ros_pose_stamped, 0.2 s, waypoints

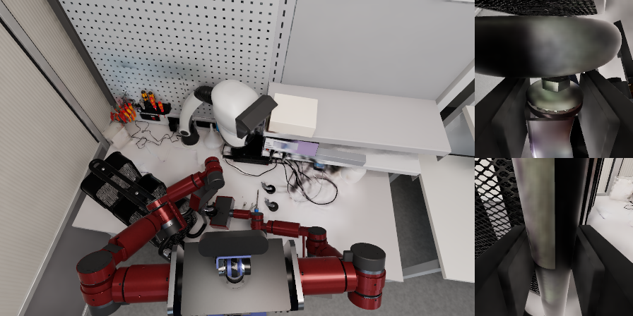R 353 147 241, 23 93 -28, 97 -24 0, 23. L 325 140 358, -30 24 -92, 75 -55 -38, 28. Camera -95 -1 1496, 51 -2 -86, -4 -100 0
right_pose: {position: {x: 0.3526, y: 0.1472, z: 0.2415}, orientation: {x: -0.628, y: -0.494, z: -0.473, w: 0.371}}
right_gripper: {position: 0.0233}
left_pose: {position: {x: 0.3246, y: 0.1397, z: 0.3576}, orientation: {x: -0.875, y: -0.442, z: 0.079, w: 0.178}}
left_gripper: {position: 0.0283}

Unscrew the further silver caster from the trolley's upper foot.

right_pose: {position: {x: 0.3525, y: 0.1473, z: 0.2415}, orientation: {x: -0.628, y: -0.495, z: -0.472, w: 0.372}}
right_gripper: {position: 0.0175}
left_pose: {position: {x: 0.3240, y: 0.1402, z: 0.3579}, orientation: {x: -0.880, y: -0.446, z: 0.064, w: 0.152}}
left_gripper: {position: 0.0185}
